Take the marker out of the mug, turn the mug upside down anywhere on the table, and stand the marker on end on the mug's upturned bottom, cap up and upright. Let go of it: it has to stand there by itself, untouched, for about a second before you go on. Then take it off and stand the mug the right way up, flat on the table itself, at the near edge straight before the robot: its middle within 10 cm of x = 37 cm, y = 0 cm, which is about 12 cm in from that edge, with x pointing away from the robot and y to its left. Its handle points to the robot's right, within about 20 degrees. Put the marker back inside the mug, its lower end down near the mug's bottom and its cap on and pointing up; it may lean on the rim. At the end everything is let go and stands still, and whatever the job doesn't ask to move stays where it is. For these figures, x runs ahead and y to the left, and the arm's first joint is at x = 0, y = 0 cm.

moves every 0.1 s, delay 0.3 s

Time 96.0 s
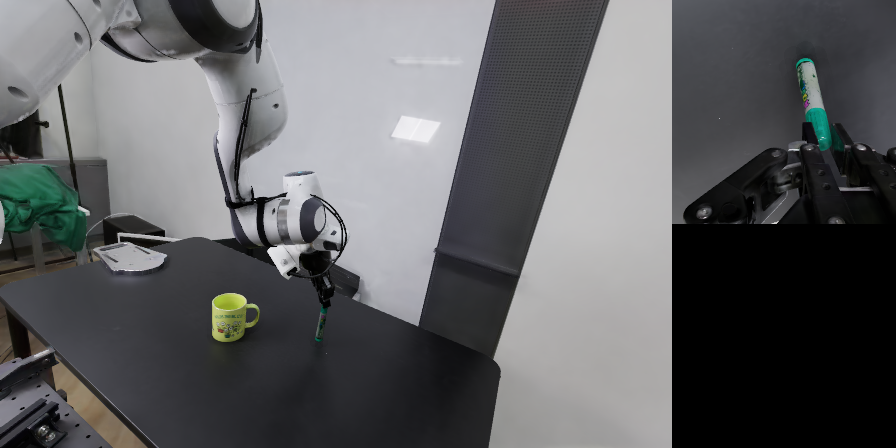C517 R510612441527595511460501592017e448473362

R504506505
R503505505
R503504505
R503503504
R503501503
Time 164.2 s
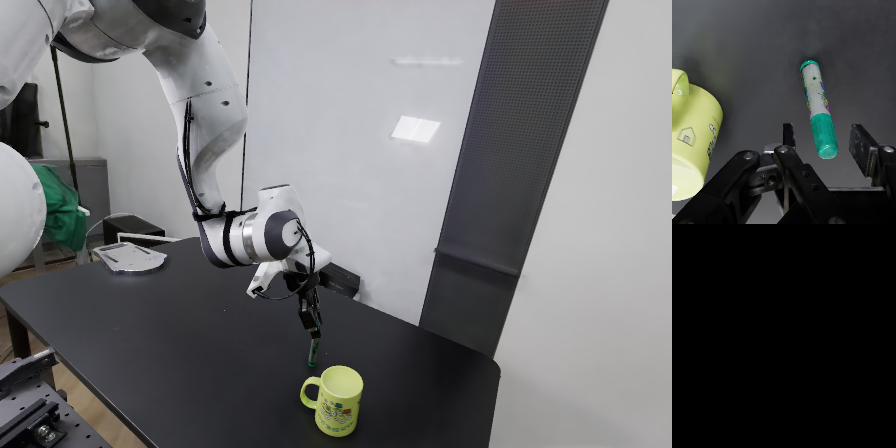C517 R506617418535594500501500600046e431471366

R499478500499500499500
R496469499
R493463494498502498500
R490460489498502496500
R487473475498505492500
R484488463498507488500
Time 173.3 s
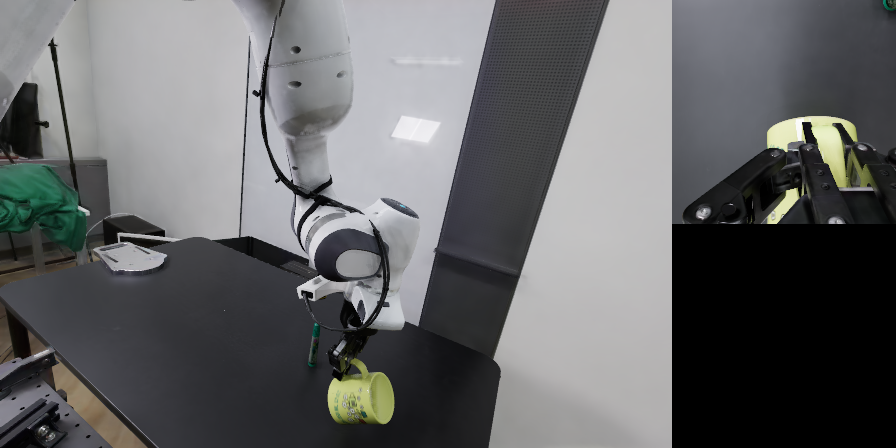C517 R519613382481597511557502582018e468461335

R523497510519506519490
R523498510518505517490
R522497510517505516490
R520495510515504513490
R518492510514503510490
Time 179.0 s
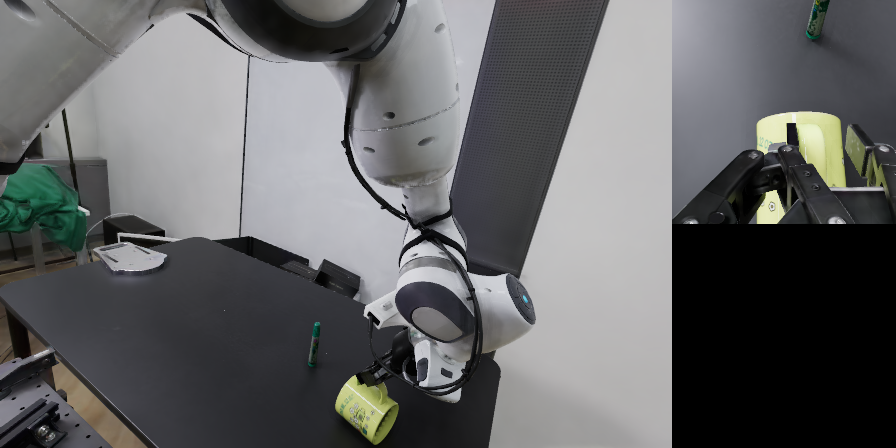C517 R532614386462583540570498571041e484473325

R506499485477500479500
R508500486478500478500
R509500488478500478500
R509499489479500478500
R510499490479500478500
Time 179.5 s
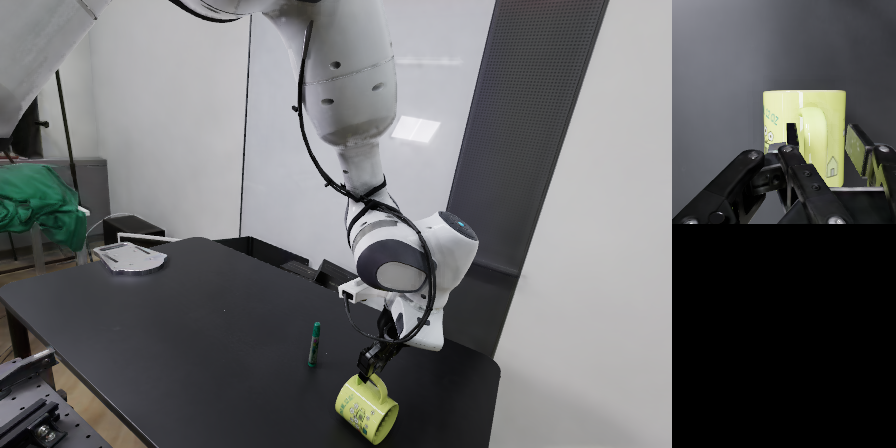C517 R533613382487598512569500572041e470464337

R510498492479500477500
R512499493480500477500
R514501495480500477500
R516505496480499476500
R519506496481498477500
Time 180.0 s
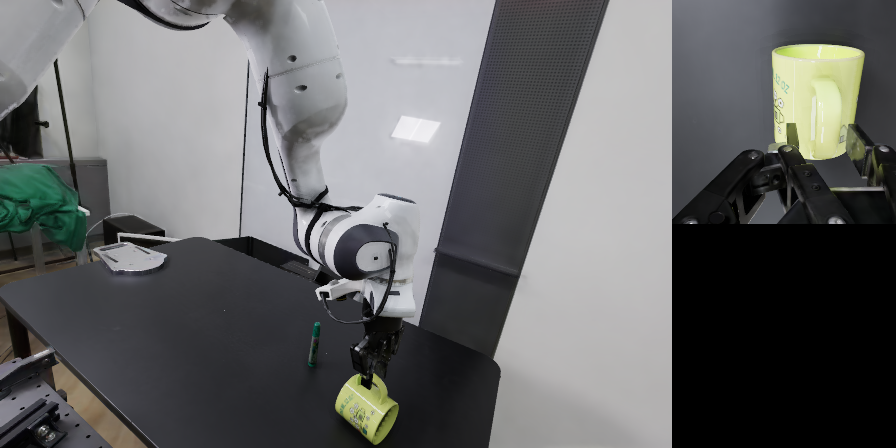C517 R534612378508599489570502571041e458465348

R520506498482497478500
R521504500485497481500
R522502502487497482500
R523499505490497485500
R523496507492497487500
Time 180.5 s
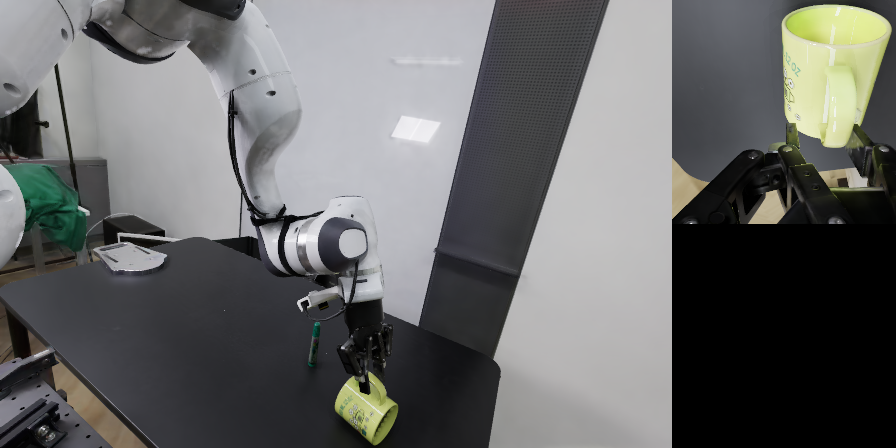C517 R534614375527591468571503570041e444470362

R522498509495497490500
R520500509496497492500
R519499510497497493500
R518501510497497493500
R517503511497497493500
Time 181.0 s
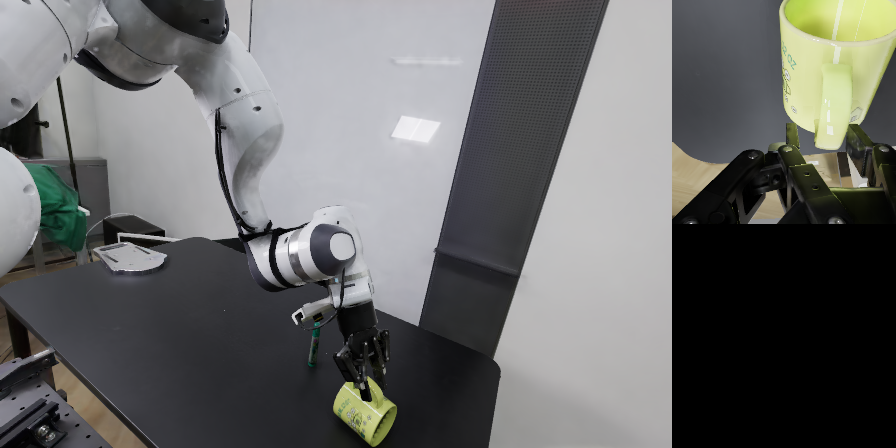C517 R535616373534586462571503570041e439476368

R517503511498497493500
R517504511498497493500
R516504512498497494500
R516503513498497494500
R515502514499497494500
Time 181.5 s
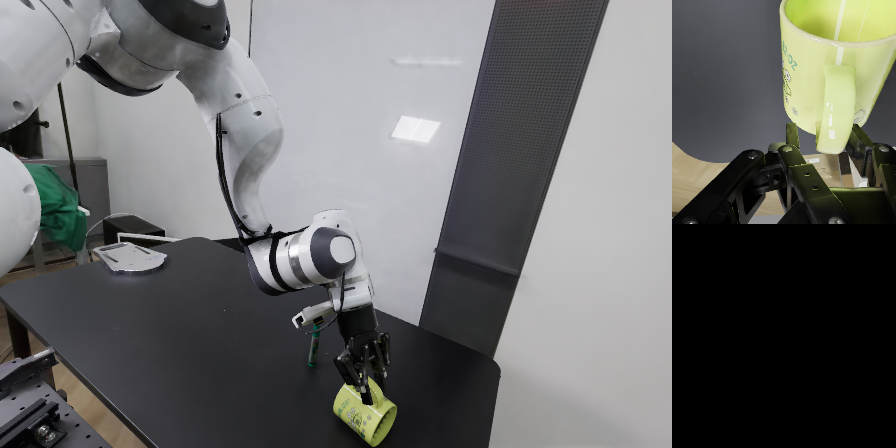C517 R536617373534585461571503570041e439478369

R515501514499497494500
R514501513499497494500
R514500513499497494500
R514500513499497495500
R512500511499497495500
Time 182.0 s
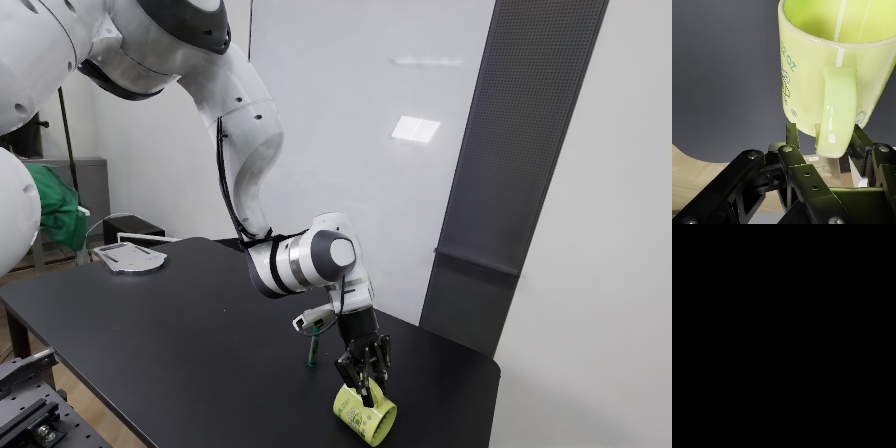C517 R536618372535585461571503570041e439479370

R509500507499498496500
R506500503499499497500
R503498500
R501497499
R500496499
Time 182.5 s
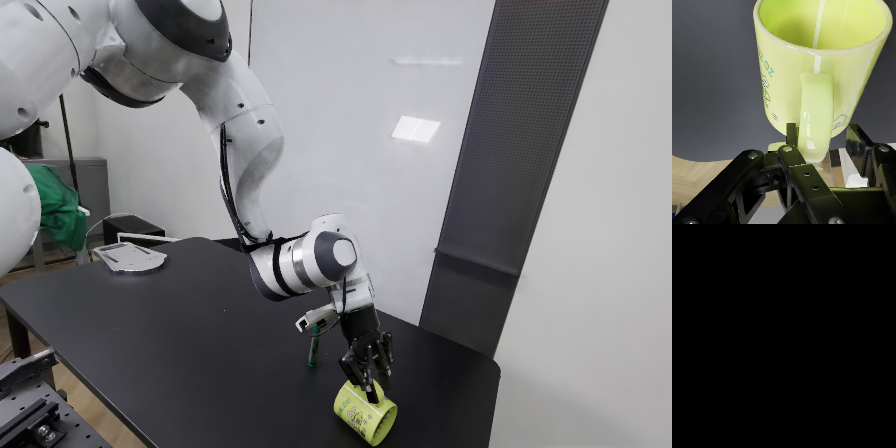C517 R539619376539583461570500572041e439481371

R499497499
R498498498
R498499498
R497499498
R497500498
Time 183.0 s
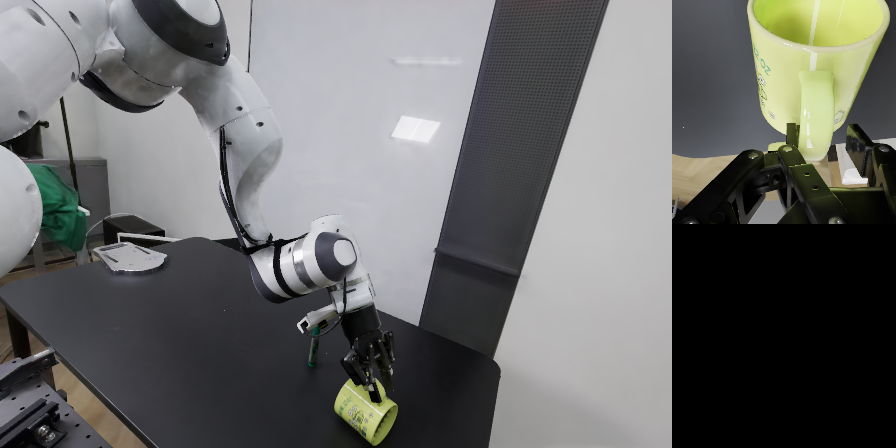C517 R540618376541583461569500572041e438482372

R497500498
R497500498
R497500498500500501460
R497500498500500501460
R497499499500500501460
R498499500500500501476
R498499500500500501481
R498499500500500501481
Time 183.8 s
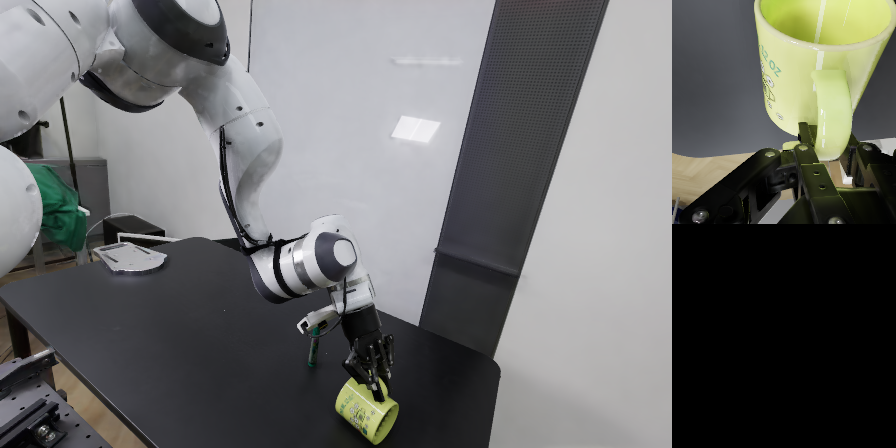C517 R540618376541582461570500572019e438482372

R498499500500500501481
R498499500
R498499500
R498499500
R498499500
R497491500501500502490
R496484501
R490475501506498507490
R484468502510496511490
R477471502514495516490
R473476503518494520490
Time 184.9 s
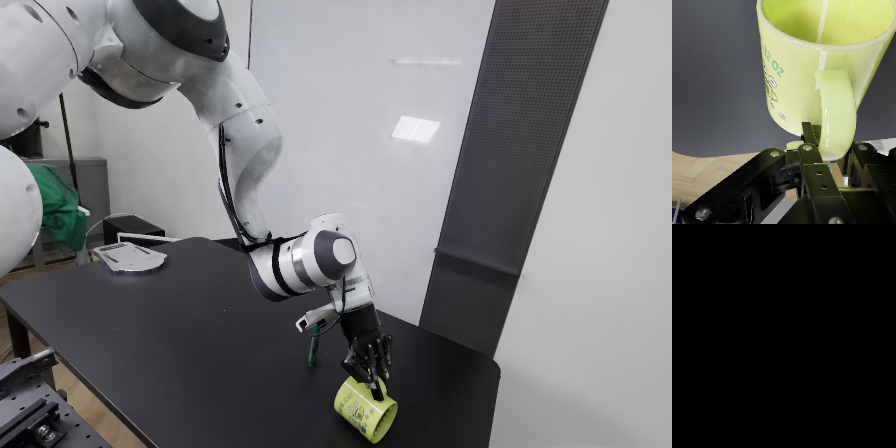C517 R539617376539584462570500572019e439478369

R472483504520494522490
R473488505521494522490
R475492506521495521490
R476495507521495521490
R476500507520496520490
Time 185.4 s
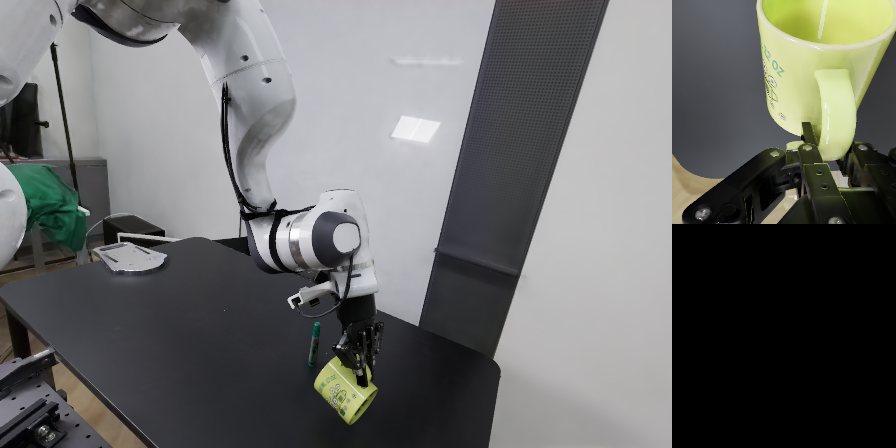C517 R528610376520596478564504577019e447463354

R476504506519496521490
R475507505517496521490
R474510506517496522490
R474512508517497523490
R475514510517497523490
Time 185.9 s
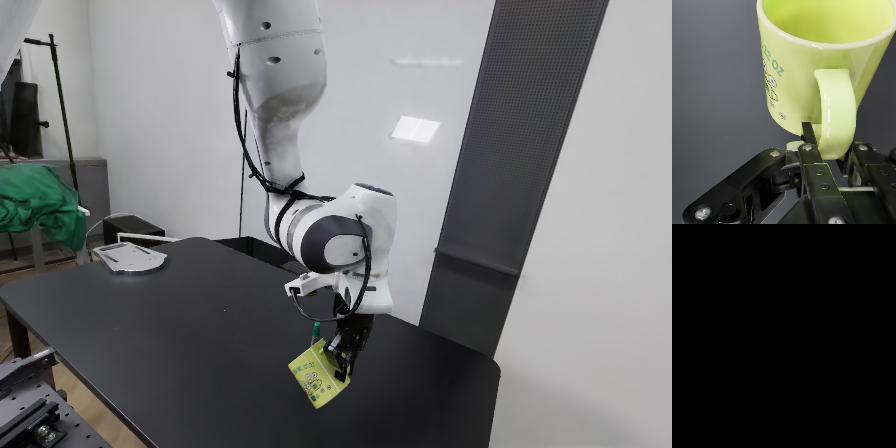C517 R517610377494600502556502583019e459456337

R477519512517497524490
R479525516517498524490
R481531519517498525490
R482535521517499526490
R482537522517499526490
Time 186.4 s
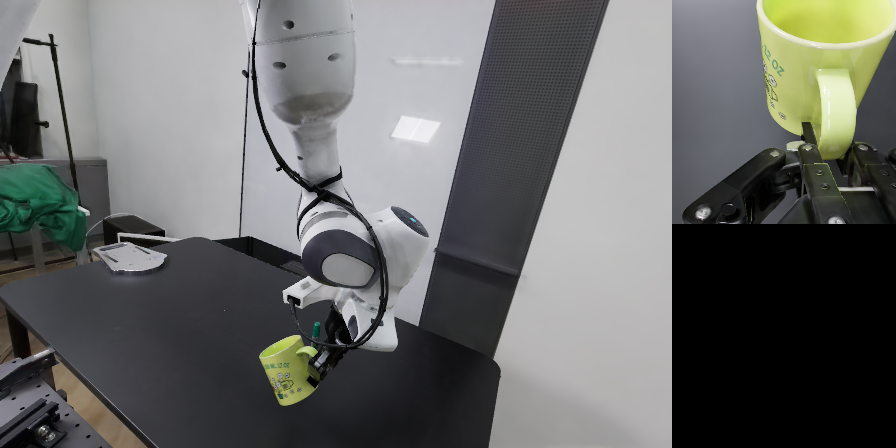C517 R504613375465592516548503587019e468458328

R483537523517500526490
R485535523516501525490
R487533524515501523490
R491529524514502520490
R494525524513503517490
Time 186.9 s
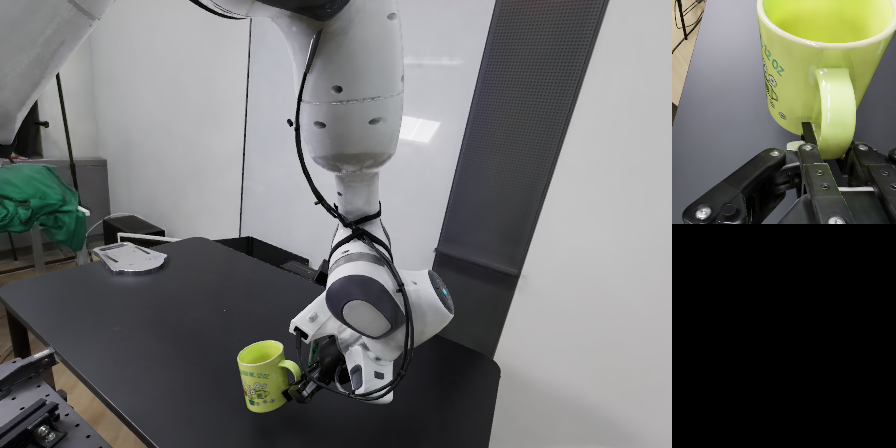C517 R493622374438575523540505591019e481469325

R497519523511504513490
R500514521509504510490
R502512519507504507490
R504512518506504505490
R504513517506505504490
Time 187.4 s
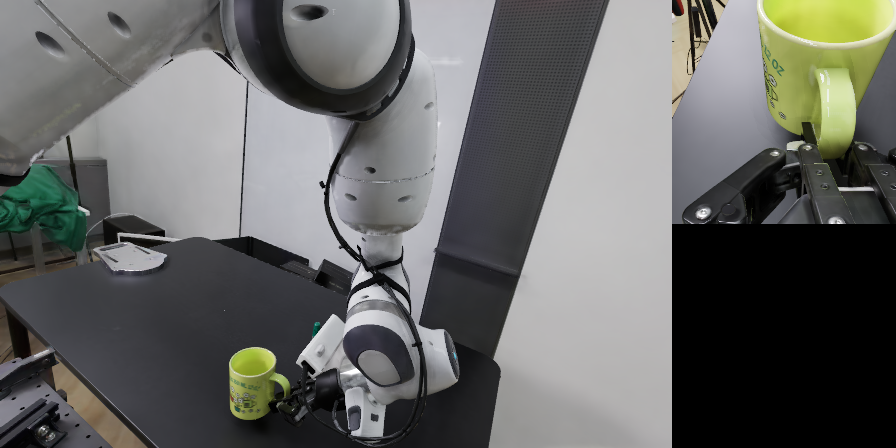C517 R489630376426561527537504593019e491483325

R503515516506504504490
R503514515506504504490
R503515515505505504490
R503516515505505504490
R504514515505505503490
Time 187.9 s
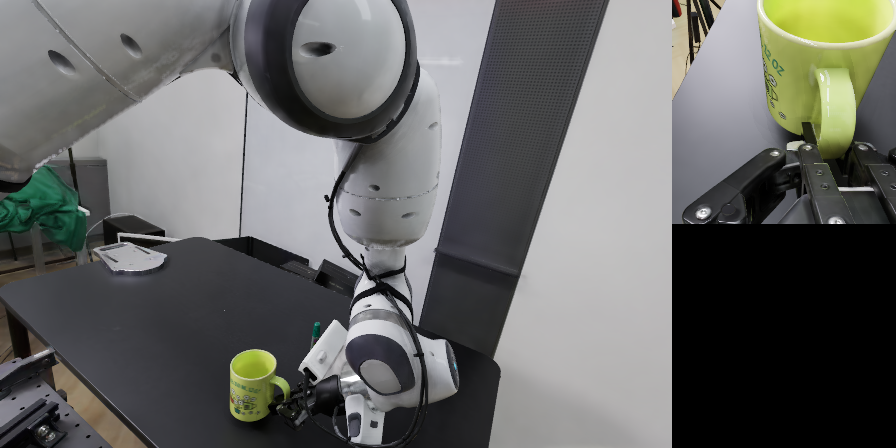C517 R489631377425560528537503593019e492486325

R504513514505505503490
R504513514505505503490
R504511514505505503490
R504511514505505503490
R504510514505504503490
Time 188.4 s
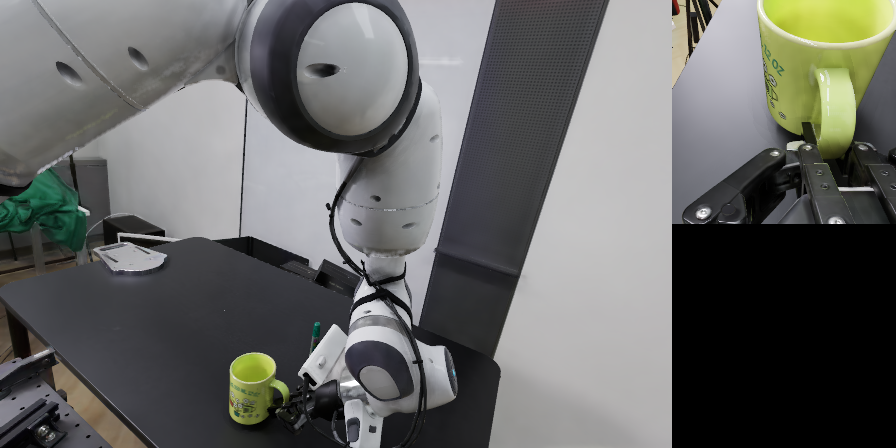C517 R488633377425559528537503593019e493488325

R504510514505504503490
R504509514505504503490
R503509513505505503490
R502508512504505503490
R501505510503504503490
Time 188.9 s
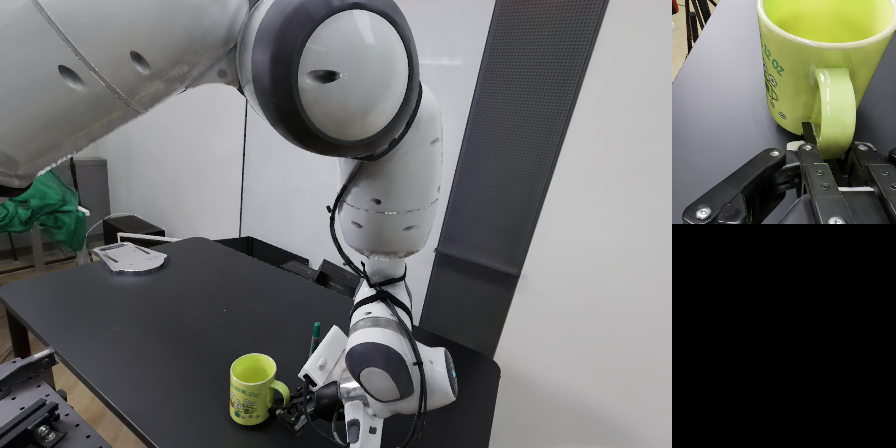C517 R489634377425559528537503593019e493489325

R500502507502503502490
R500499504
R500497502
R500497500
R499497499
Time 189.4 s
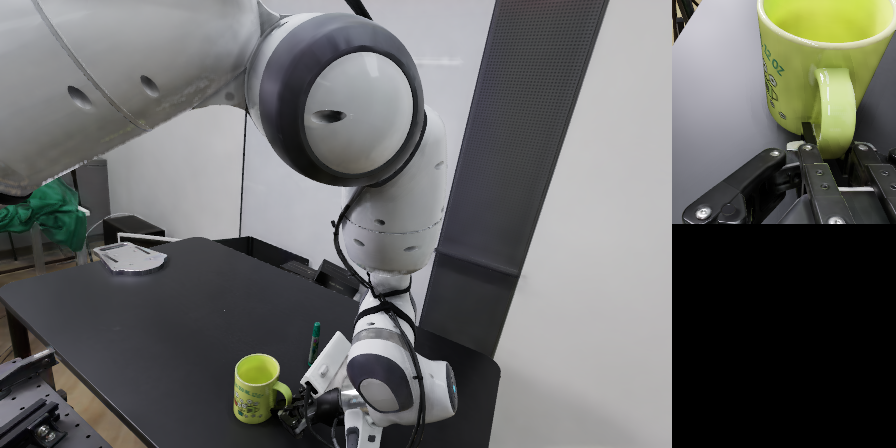C517 R490637380424556534541500591019e495493325

R499497498
R499498498
R499498498
R499498498
R499498498
R499498498
R499498498500499500527
R498498498500499500527
R498498498500499500527
R499500497499500499518
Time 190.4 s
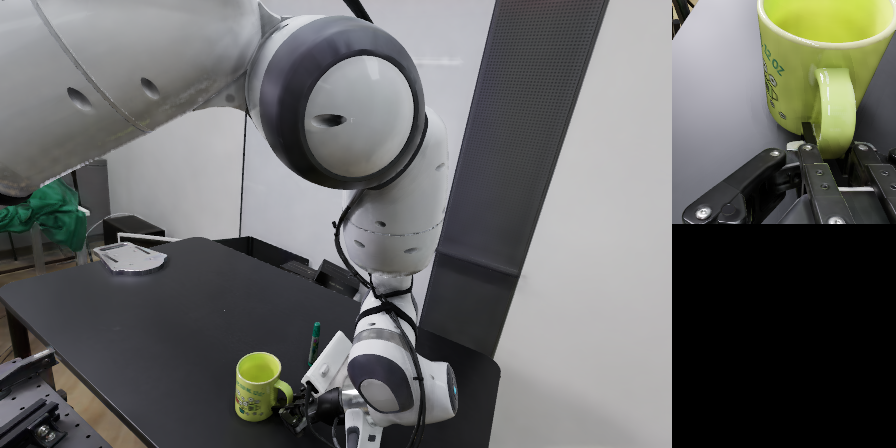C517 R490637381425556534541500591019e495493324

R499503497499500499506
R499505497
R500506498
R501506499
R502505499
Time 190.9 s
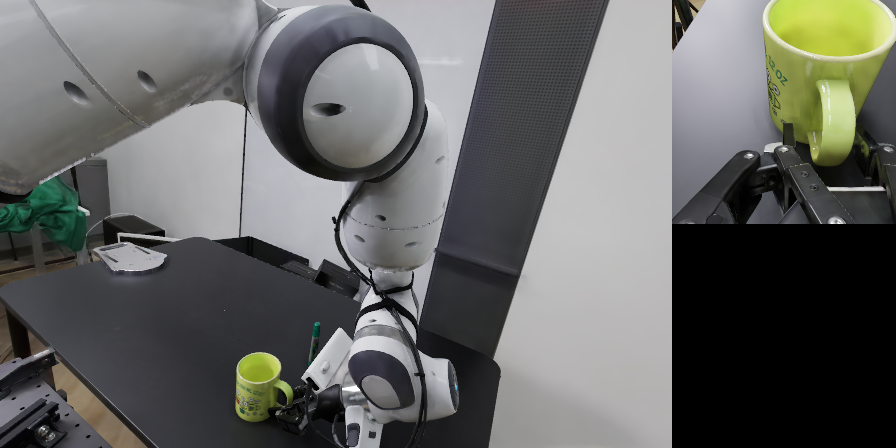C517 R489635381424555534541500591045e495492324

R502504500
R501503500
R501503500
R504496499
R507489498
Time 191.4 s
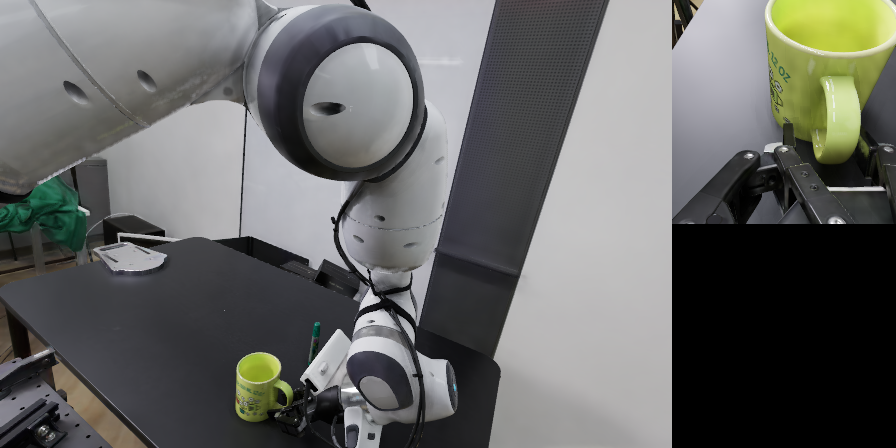C517 R489636380425556534541500591045e495491324

R516471495500499499500
R524454492499499498500
R524437493497498493500
R521427494495498489500
R510425497491497485500
R500428499489496482500
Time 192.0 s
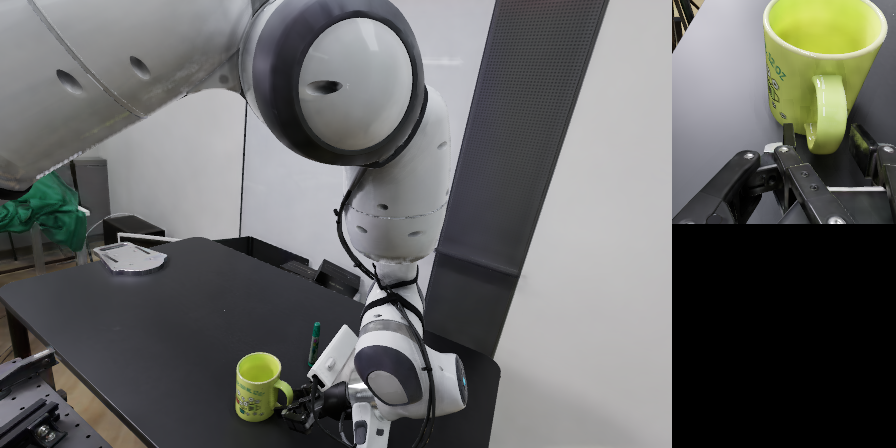C517 R496629380426559534541498591045e491485324

R496442507487495478500
R494455512486495476500
R496472521486495475500
R499485528487495475500
R502496534488495475500
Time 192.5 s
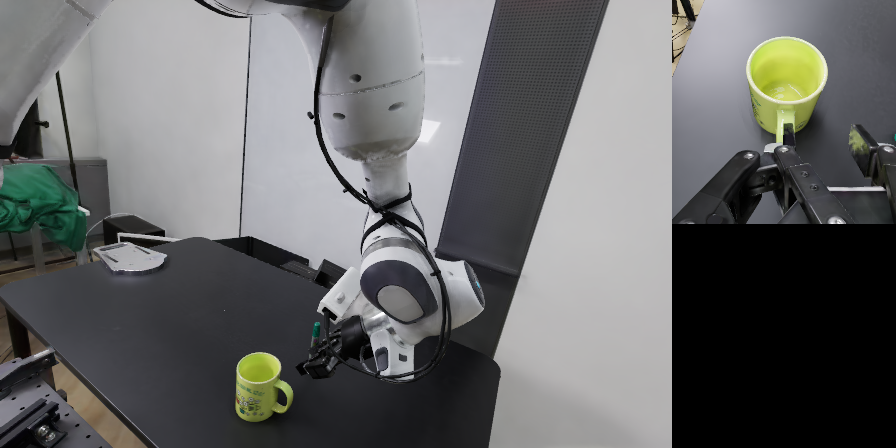C517 R501606384441576527538496592045e477464325

R505502538489496476500
R505503526491498483500
R508503527492498483500
R511502527491498482500
R512501522493498485500
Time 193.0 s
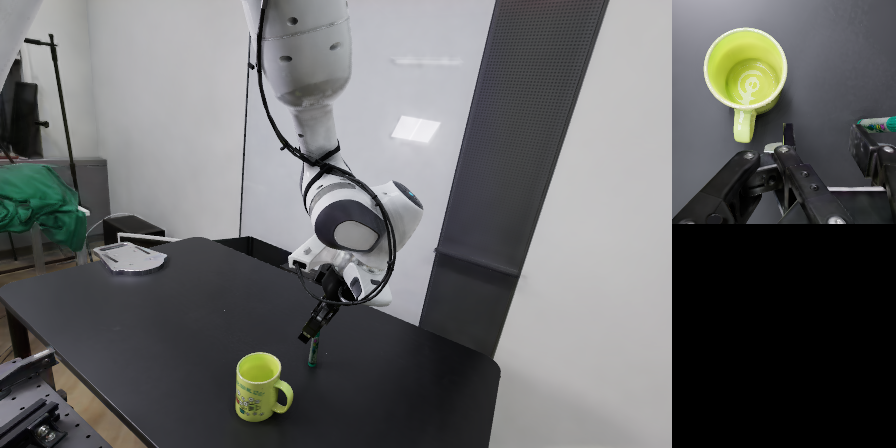C517 R500603399466593514532497595045e463456333

R509501527493498485500
R511501528494498486500
R513501528494499486500
R512502524495500489500
R512504522496500490500
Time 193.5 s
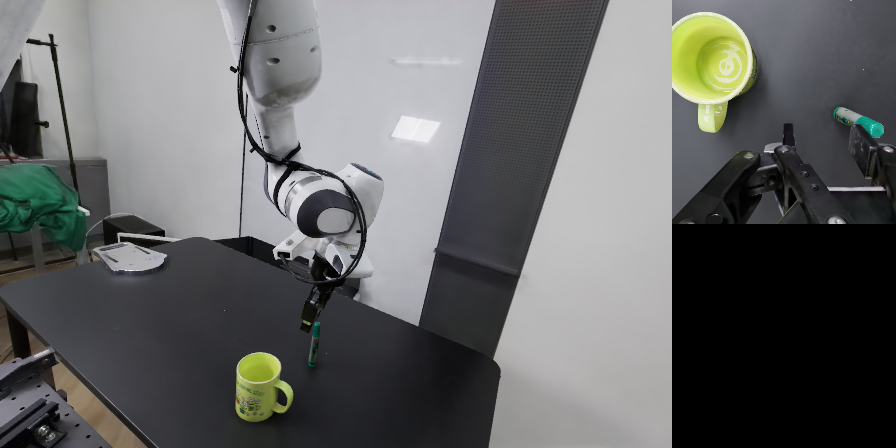C517 R501603407483598506528498596045e457456339

R513506519496500491500
R514507518496500492500
R513508518496500493500
R513508518496500493500
R512507515497500494500
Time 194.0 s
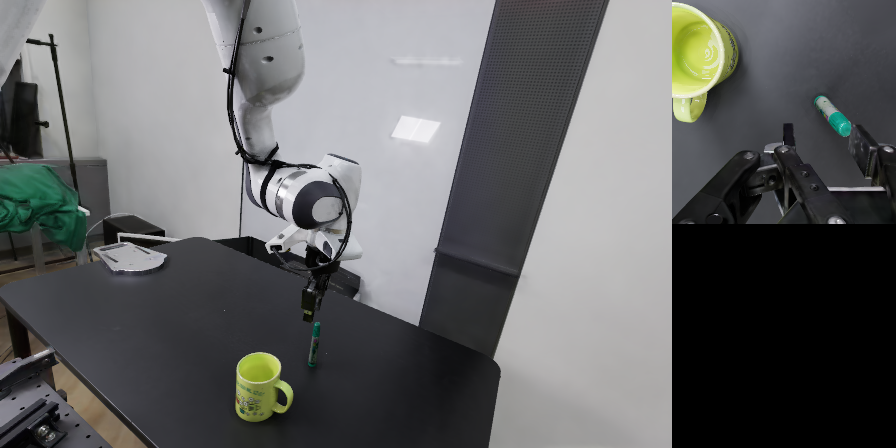C517 R501603413494600503526499596045e453457343

R512507515497500494500
R511506515497500494500
R511506513497501494500
R511506511497501495500
R510506509498501496500
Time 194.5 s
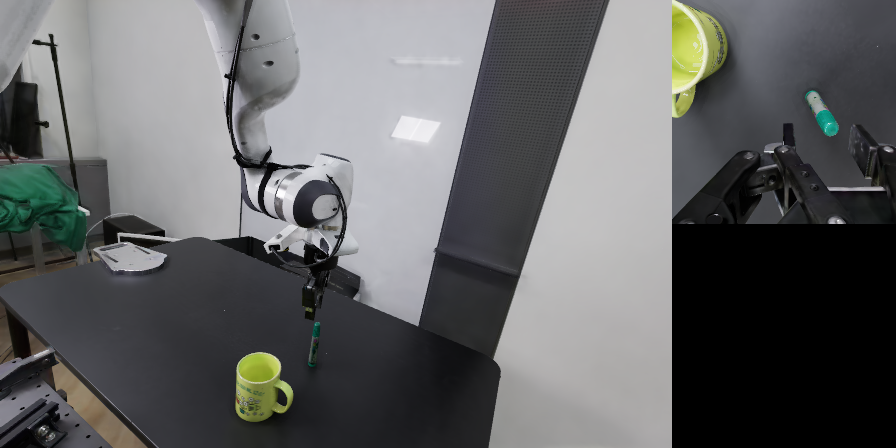C517 R502603416499600501525499597045e452458346

R511505507498501497500
R511505507498501497500
R511505507498501497500
R508505506
R505505504
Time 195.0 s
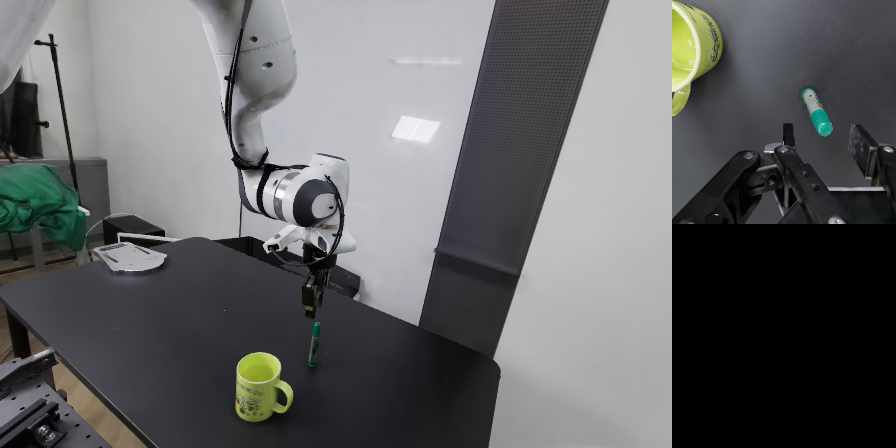C517 R503603417501600500525500597045e451459348

R502503502
hold
R499498499
R498497498
R498497498
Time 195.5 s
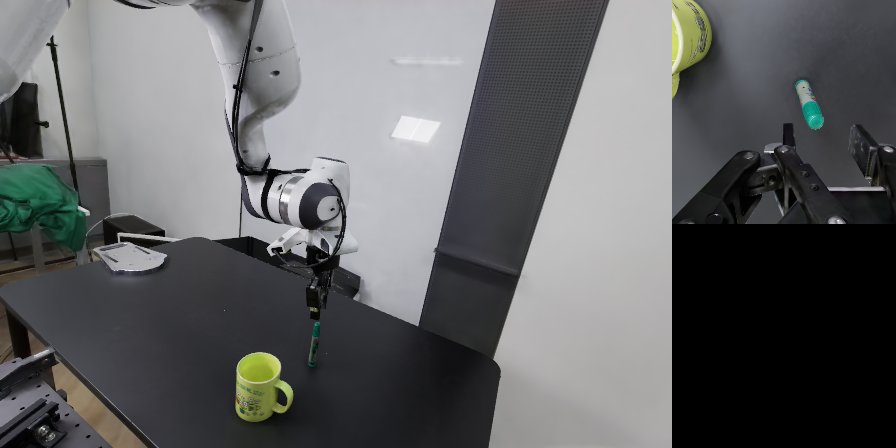C517 R505606419504600499526500597045e452461350

R498497498
R499497498
R499497498
R499497498
R499497498
R499500498
R499503498
R499511498
R499519498
R500527498
R500533499
R502533501
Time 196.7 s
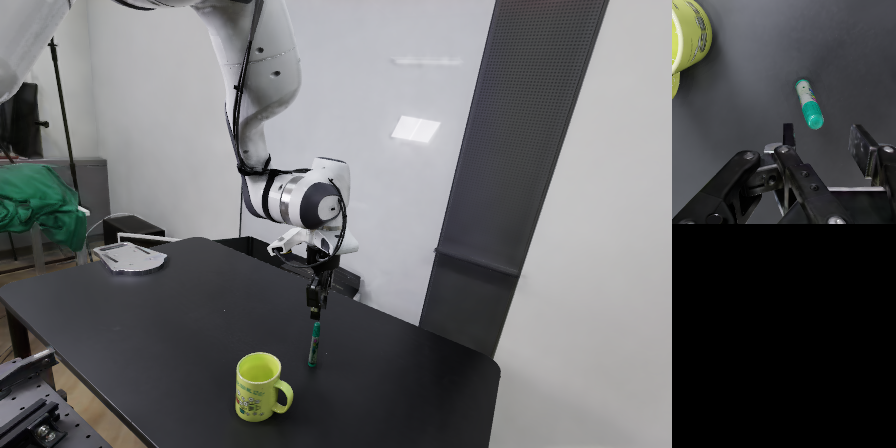C517 R505606419503600498526501596045e453462350

R503530502
R503524504
R504518505
R505513506
R505510507
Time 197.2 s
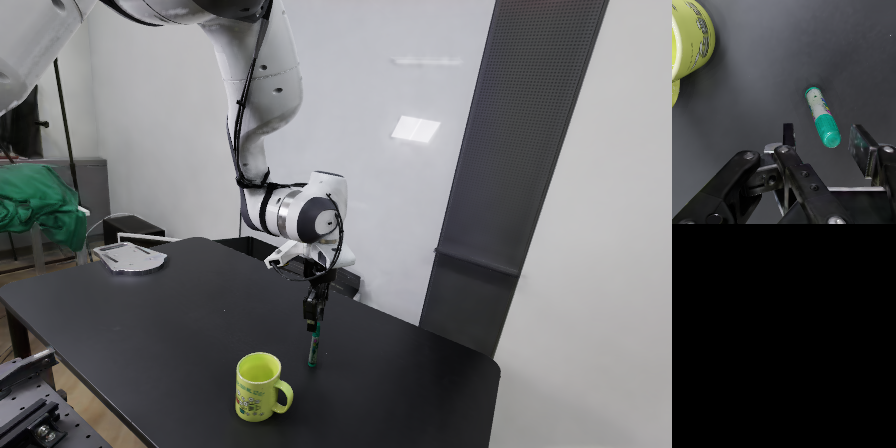C517 R504614417503600497526502597045e454465352

R505509506
R504509506
R504510505
R503509505
R503508503501500500460
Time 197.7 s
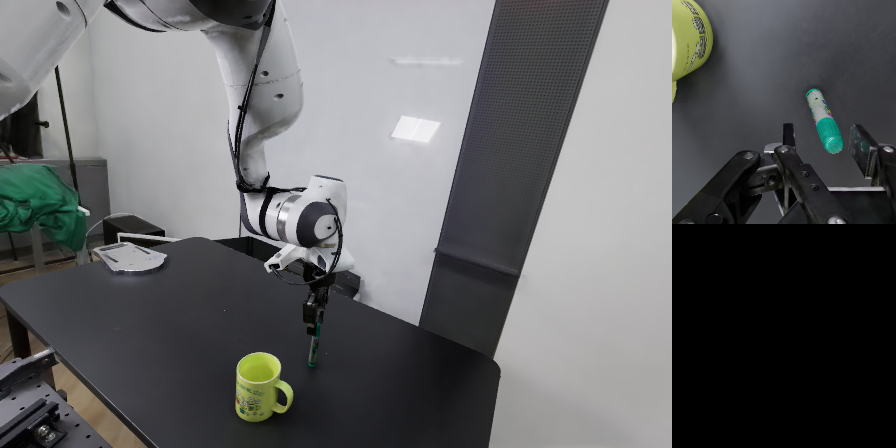C517 R504615417503600497526502597045e455466354

R502504502501500500460
R501501501501500500460
R500498500500500501472
R499497499500500501483
R499498499500500501483
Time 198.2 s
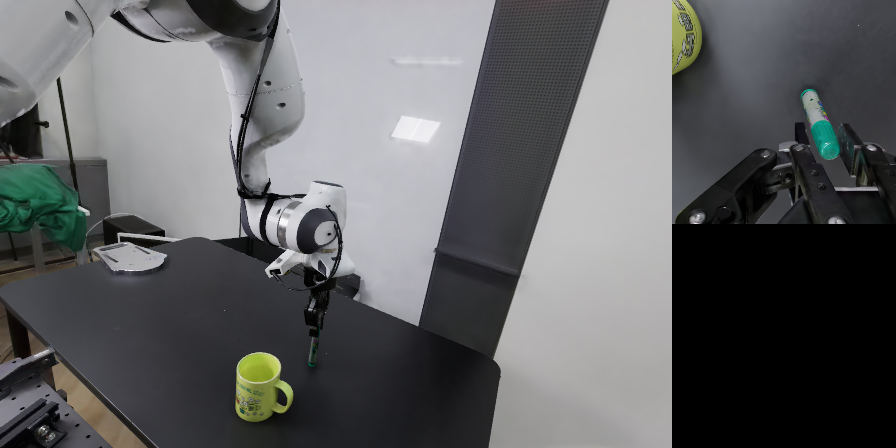C517 R505618419504600499526500597017e456468355

R498498499500500501483
R498498499
R497498499
R497498499
R497498499
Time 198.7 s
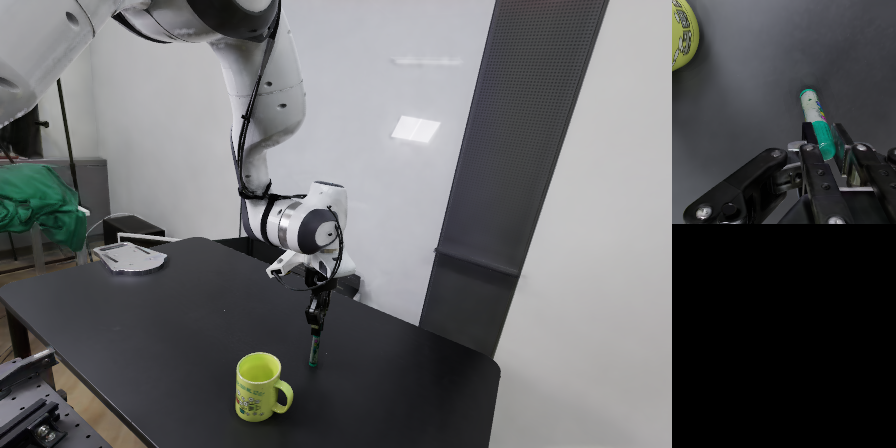C517 R506617418504600498526500597017e455467354

R496491498
R495484497
R493465493
R490448489
R486433483
R482425478
R477425471
R473428466
R468449459
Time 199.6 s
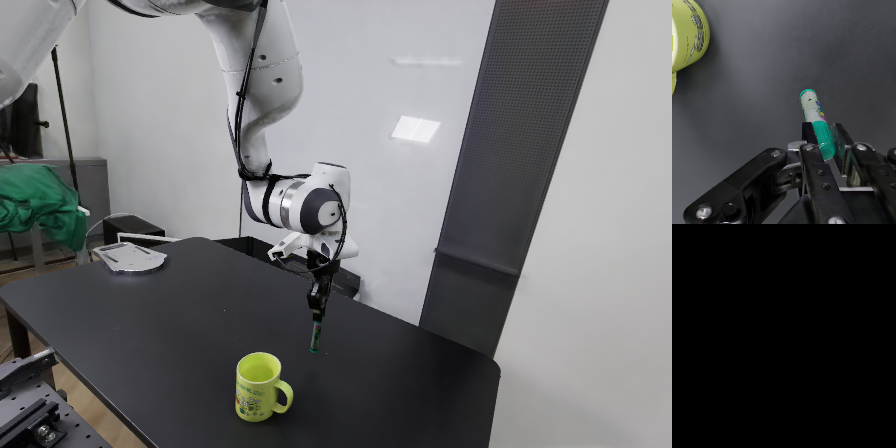C517 R505602418503600498527501596017e451460347

R464468454
R464485453
R463496453
R465501455
R468502459
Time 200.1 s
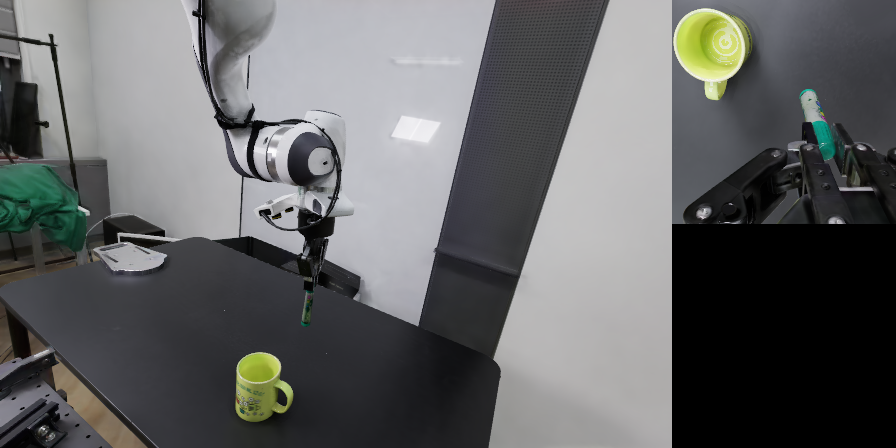C517 R496583407502600498527501596017e442446332

R476500469501499497490
R480498474502500497490
R483497478502500497490
R484498480502500497490
R485498481501500497490
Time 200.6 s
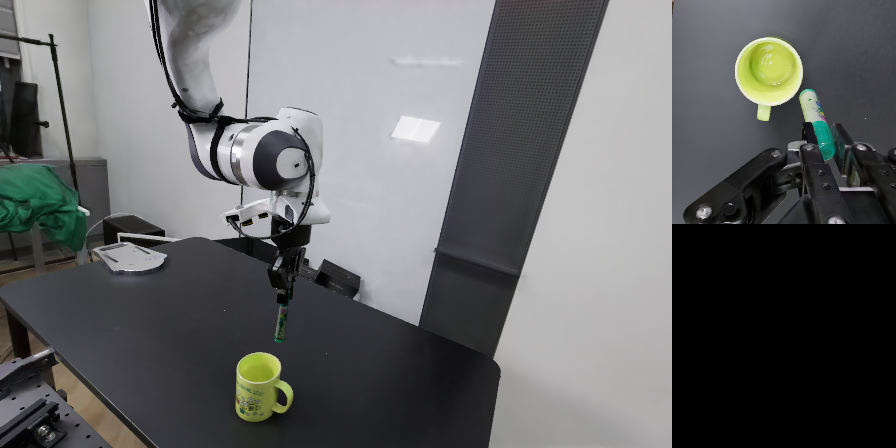C517 R486585394500600497526502597017e436442324

R487497484501500497490
R489497487501500497490
R492496491502500496490
R492496491502500496490
R492496491502501496490
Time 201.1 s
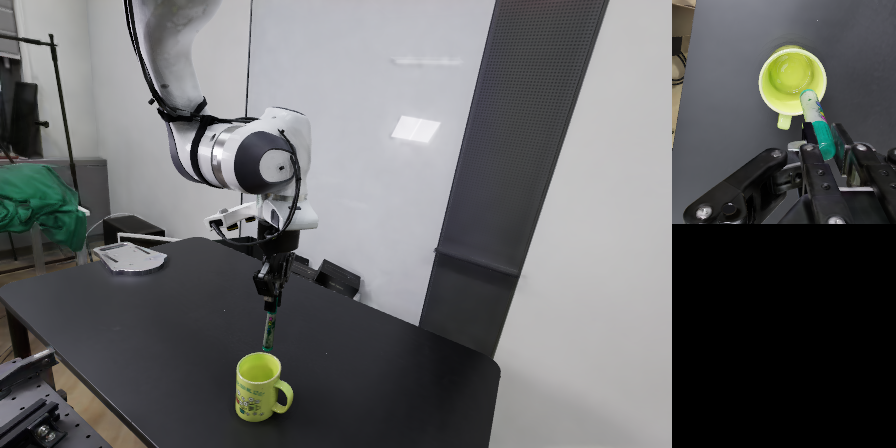C517 R482586389500600497526503597017e434440320

R491497490501501497490
R491496491501501497490
R493496493502500497490
R494496495502500497490
R495496497502500497490
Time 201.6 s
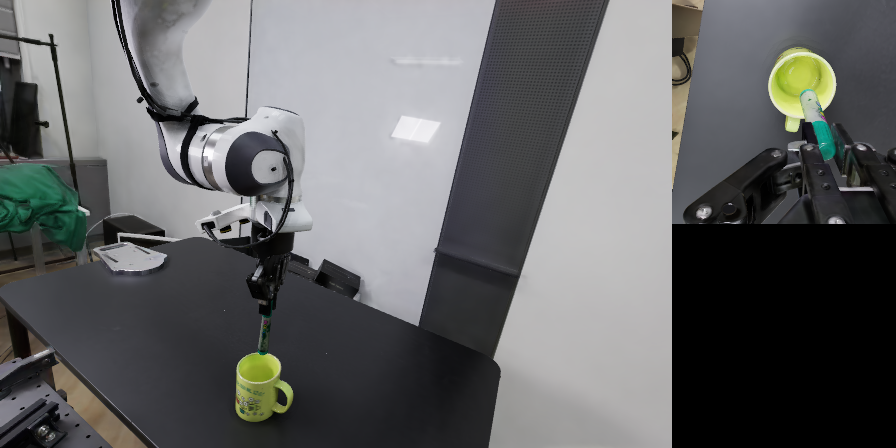C517 R480586386500600497526503597017e433440318

R496496498501500497490
R496496498501500497490
R496496498501500497490
R496496498502500497490
R498496498
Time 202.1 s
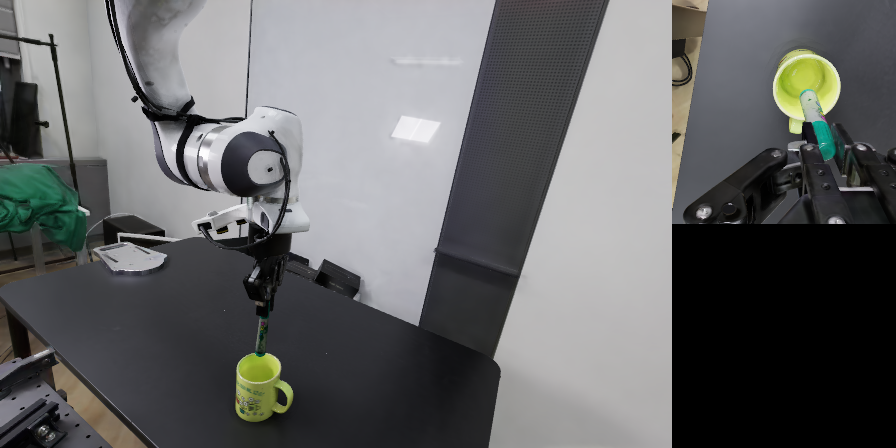C517 R479586386501600497526502597017e432439317

R499497498
R501499498
R503500499
R503501500
R502502501
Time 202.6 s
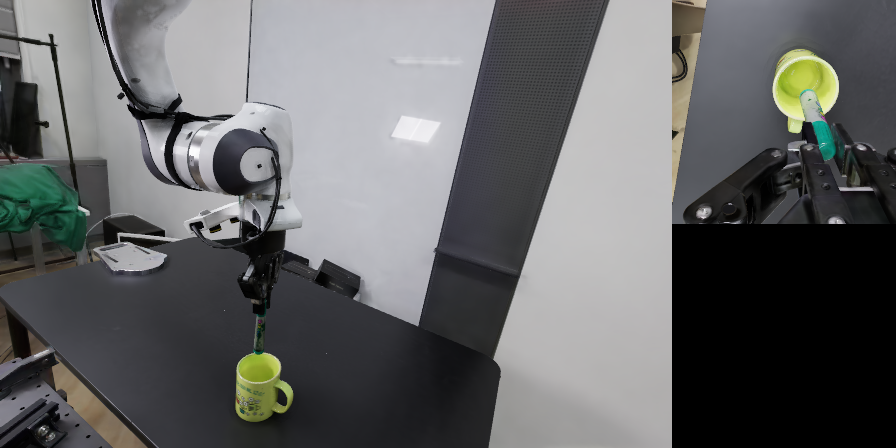C517 R478585385504600499526500597017e430439315

R501502502
R501502502
R501502502
R501502501
R501502501
R501512502
R501521502
R500536501
R499548500498500500490
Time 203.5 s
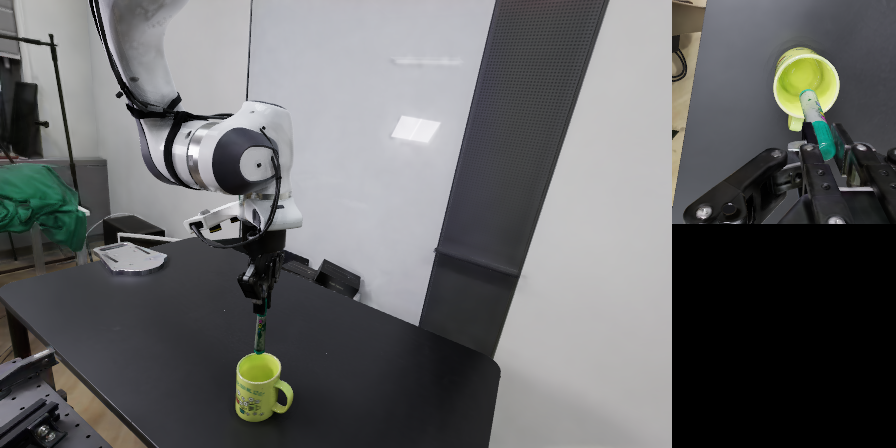C517 R478585385504600500526499597017e431439316

R499549500
R499549500
R500544502
R502536504
R504530505499501499490
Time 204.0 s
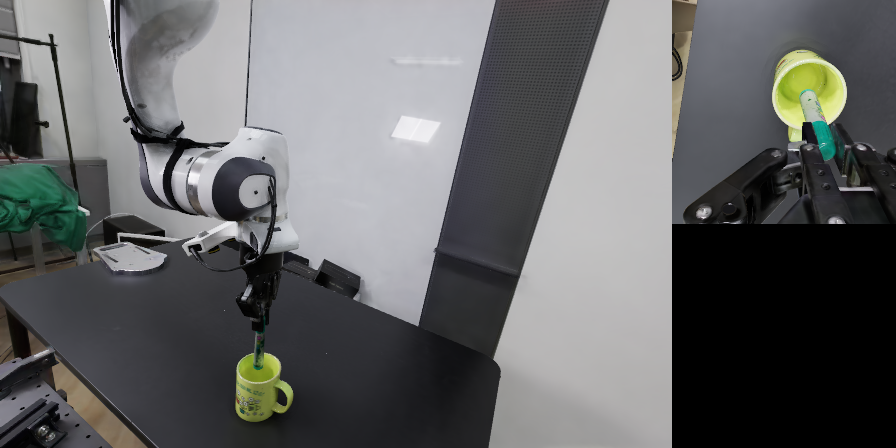C517 R477597385504600499525500597017e436442325

R504526506
R504522505
R503517505
R503515504
R504513504
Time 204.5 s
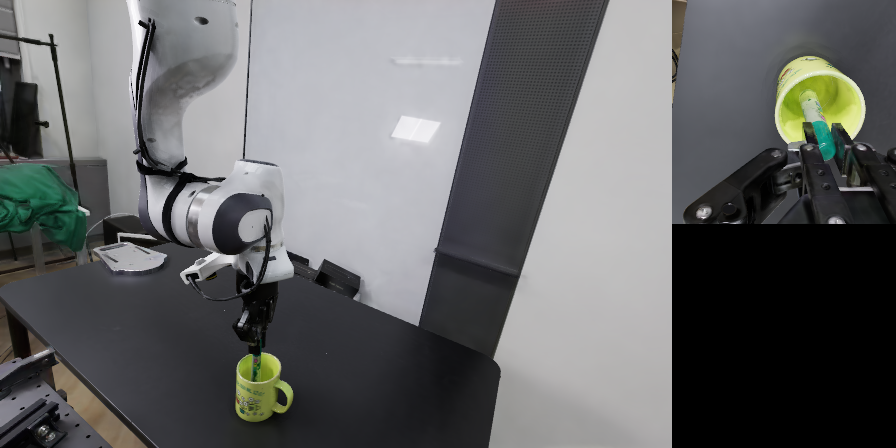C517 R477608384505600499525500597017e441447335

R503513503
R503514503
R503513503
R503512503
R503512503
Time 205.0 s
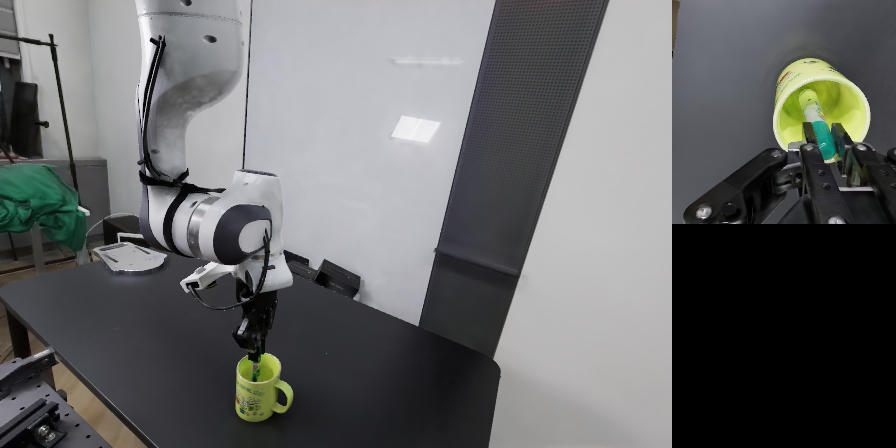C517 R477611385505600499525500597017e443449338

R503510503
R503508503
R503506503
R503505503
R502505503
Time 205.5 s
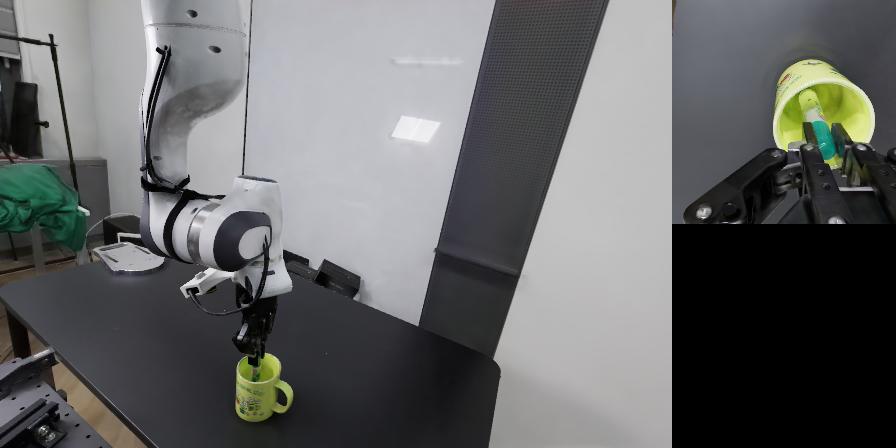C517 R477613385505600499525500597017e444451340

R501504502
R500503501
hold
hold
hold
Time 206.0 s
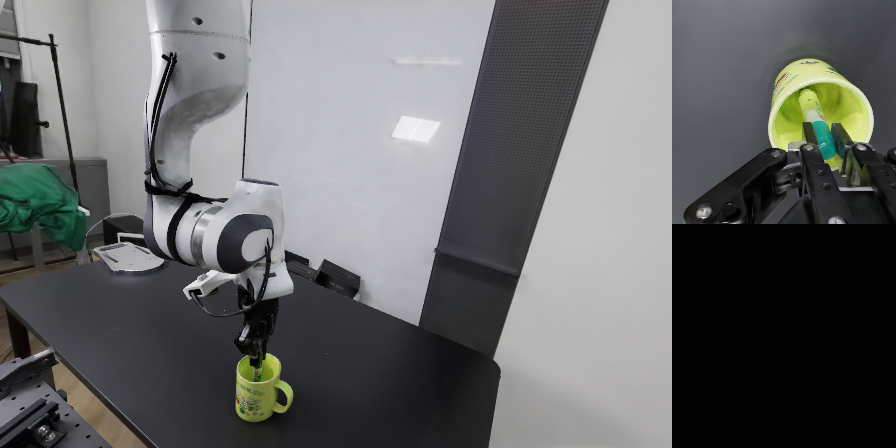C517 R478615386505600498526500597017e444452342

R500498499
R500498499
R500498499
R500498500
R500498500
R500498500
R499498500500500500528
R499498500500500500528
R499498500500500500528
R499498499500500500519
